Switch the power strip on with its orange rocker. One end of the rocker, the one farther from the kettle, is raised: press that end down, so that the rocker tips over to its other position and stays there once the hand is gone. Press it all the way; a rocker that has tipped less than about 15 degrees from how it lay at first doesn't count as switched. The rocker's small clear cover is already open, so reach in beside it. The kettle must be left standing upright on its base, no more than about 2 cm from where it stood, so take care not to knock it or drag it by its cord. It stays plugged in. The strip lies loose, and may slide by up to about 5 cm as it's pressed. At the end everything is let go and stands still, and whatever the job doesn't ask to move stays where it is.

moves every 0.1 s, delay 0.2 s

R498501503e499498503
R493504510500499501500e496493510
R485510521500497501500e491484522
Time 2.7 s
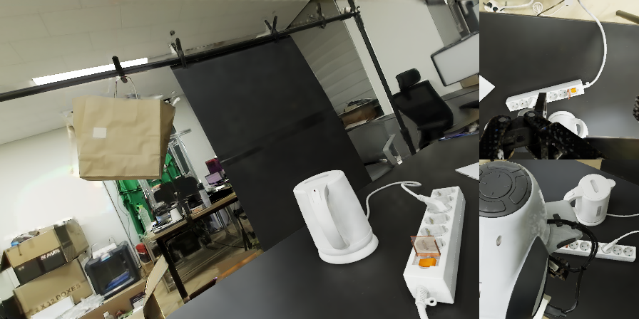C500 R586466286490599514409497458089e669414186

R475518536500496502500e485475537
R466528549499494502500e477467554
R459539560498492501500e469462570
R453550568498491501500e460462584
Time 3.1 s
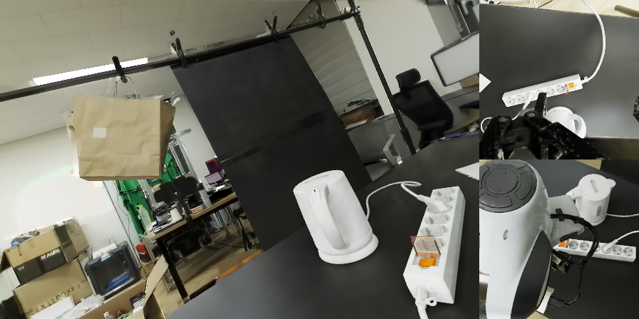C500 R582468291488598515410495457089e667411190

R448561573498491500500e452466595
R446572575499491500500e444473602
R447584574499490499500e437484606
R450594571500490498500e432496606
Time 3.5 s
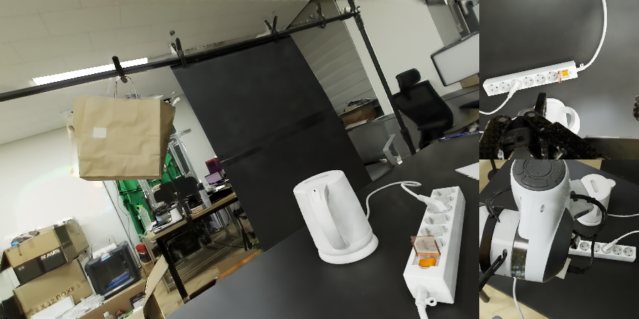C500 R570483308484598514413493451089e658402209

R454602565501490498500e430508603
R460606558502490497500e430520596
R466606550503490497500e432529587
R473601542504491497500e437535576
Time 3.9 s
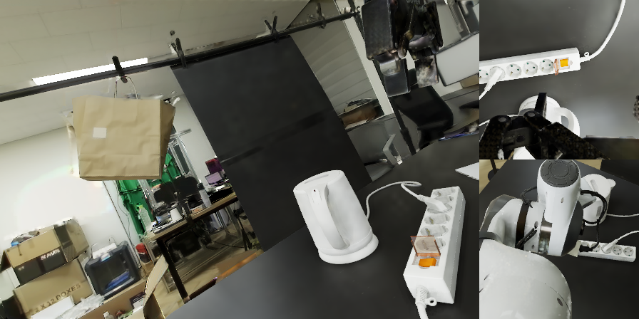C500 R558511326484598513417493444089e641399236

R480592534504491497500e445538563
R485578528504492497500e453537551
R489560522504493498500e464532538
R491539518504494499500e475524525
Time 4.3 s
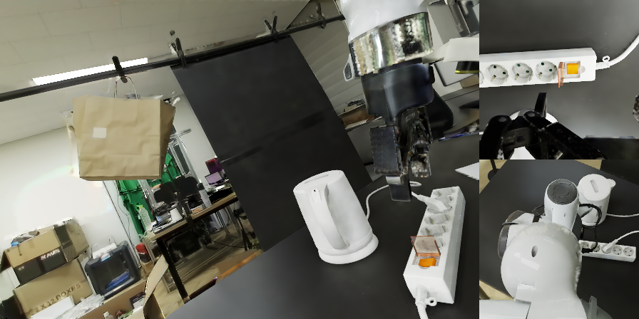C500 R552542334485598513421497438089e624407257

R493519515503496499500e485514514
R494505512503497499500
R495497511502497500500
R496495509502498500500
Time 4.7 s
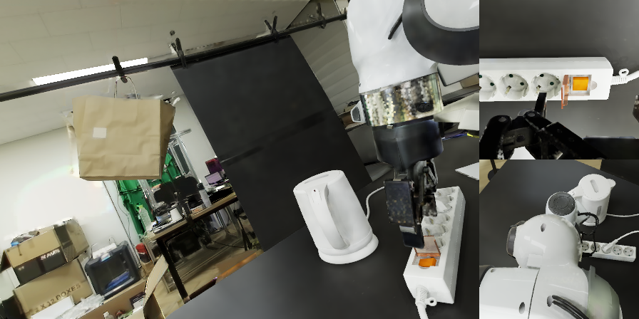C500 R551556337486598514423499436089e616414265

R497496508
R498497507
R499498506
R500500504
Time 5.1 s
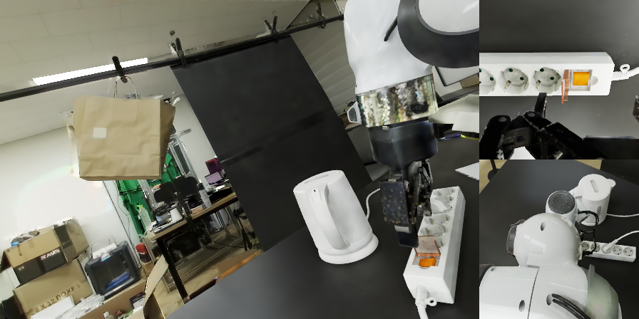C500 R550555338486598515424499435089e616415265

R500501502
hold
hold
hold
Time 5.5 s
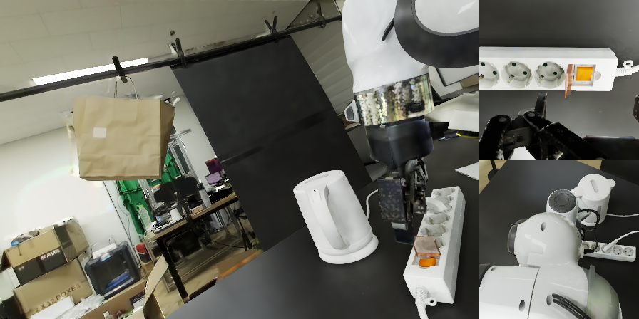C500 R549554340486598516425500434089e616415265

hold
hold
hold
hold
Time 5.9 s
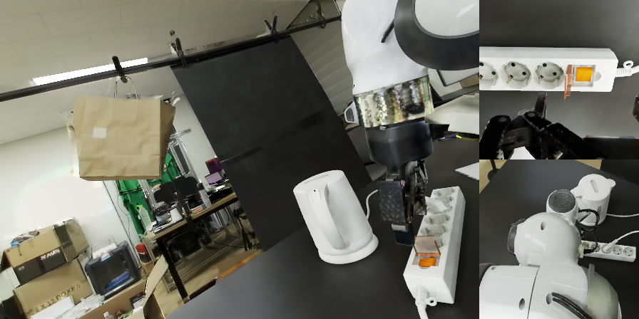C500 R549555340486598516425500434089e616415266

R500502499500500500460
R500504498500500500460
R500506497500500500460
R500507496500500500460
R500508496500500500460
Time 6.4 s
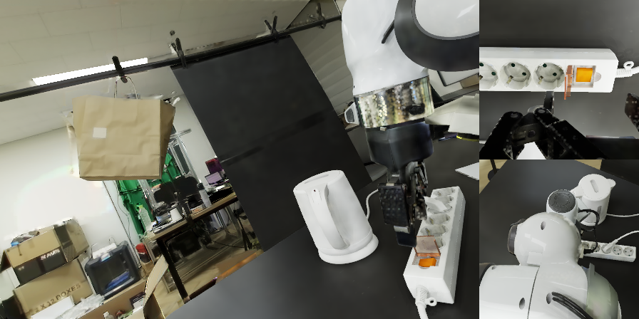C500 R549555339486598515425500434071e615415266

R500507497501500501460
R500508498501500501460
R500509499501500501462
R500509499501500501471
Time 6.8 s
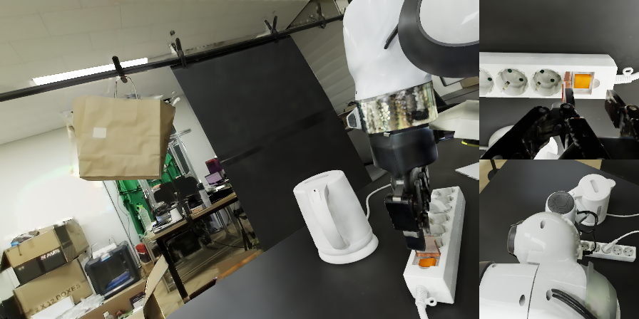C500 R549557338487598515425500434034e615416266

R499509500501500501480
R499509500501500501489
R498508501
R498508501
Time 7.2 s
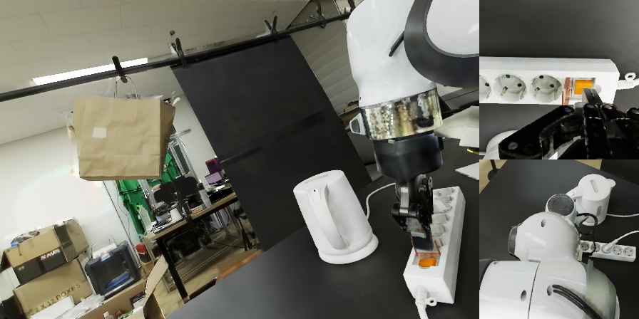C500 R550560338487598514425500434001e614417267

R498509502
R498508502
R497507502
R497507502
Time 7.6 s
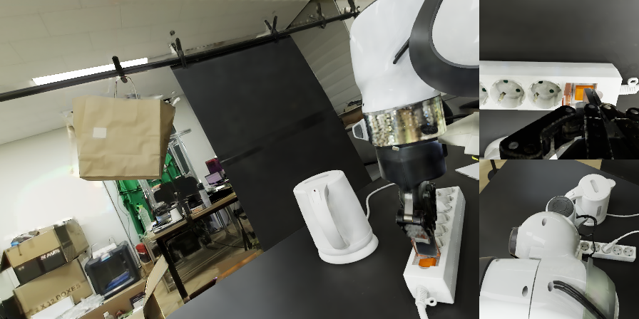C500 R550562338487598514425500434000e613418268

R497505502
R498503502
R498501502
R498500502
